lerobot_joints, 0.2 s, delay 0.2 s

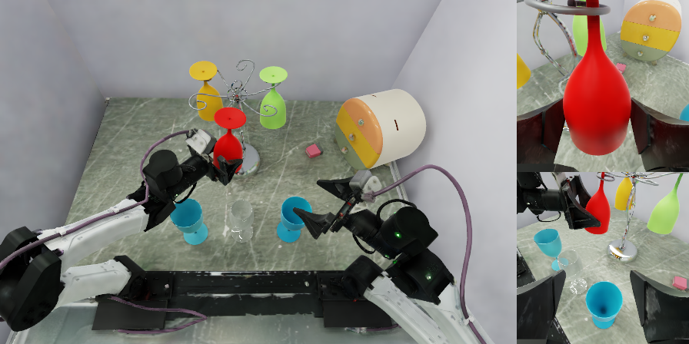R joints 38 15 34 -20 -11 0, 149 -147 298, 65 76 0, 76 -65 1, 86. L joints -36 69 32 36 9 -1, 308 50 240, 71 -70 -1, -70 -71 3, 79. Camera -124 -4 854, 52 -4 -86, -1 -100 4
{"right_j1.pos": 37.8, "right_j2.pos": 14.9, "right_j3.pos": 34.5, "right_j4.pos": -20.0, "right_j5.pos": -11.4, "right_j6.pos": -0.4, "right_grip.pos": 99, "left_j1.pos": -36.2, "left_j2.pos": 69.2, "left_j3.pos": 32.5, "left_j4.pos": 35.6, "left_j5.pos": 8.8, "left_j6.pos": -1.1, "left_grip.pos": 91}

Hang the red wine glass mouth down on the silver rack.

{"right_j1.pos": 37.8, "right_j2.pos": 14.9, "right_j3.pos": 34.5, "right_j4.pos": -20.0, "right_j5.pos": -11.4, "right_j6.pos": -0.4, "right_grip.pos": 100, "left_j1.pos": -35.5, "left_j2.pos": 72.9, "left_j3.pos": 28.9, "left_j4.pos": 44.2, "left_j5.pos": 9.2, "left_j6.pos": 3.2, "left_grip.pos": 44}
